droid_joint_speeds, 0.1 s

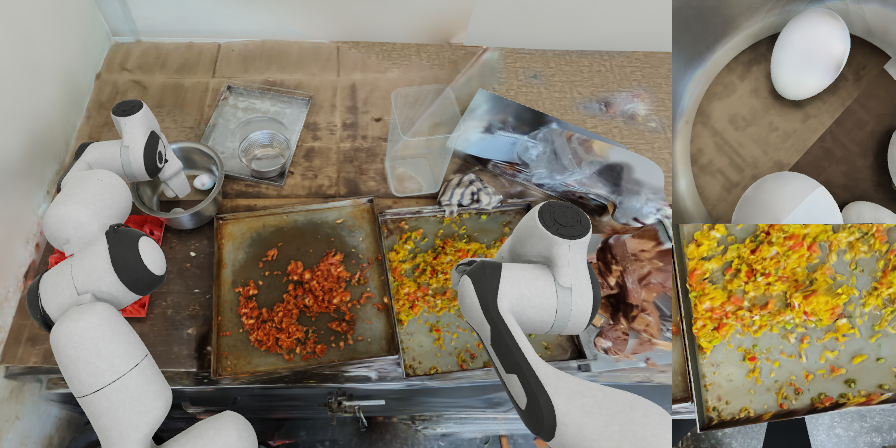R joints 0 -40 0 -158 1 119 45, 330 -267 319, 1 1 -100, 0 -100 -1, 78. L joints 34 55 -21 -74 21 123 97, 697 508 94, -3 -1 -100, -68 -73 3, 41. Camera 2 20 1164, 48 3 -88, 4 -100 -1

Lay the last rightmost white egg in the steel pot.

[0.00, 0.00, 0.00, 0.00, 0.00, 0.00, 0.00, 0.00, 0.00, 0.01, -0.01, 0.02, 0.01, -0.02, 0.01, 0.51]
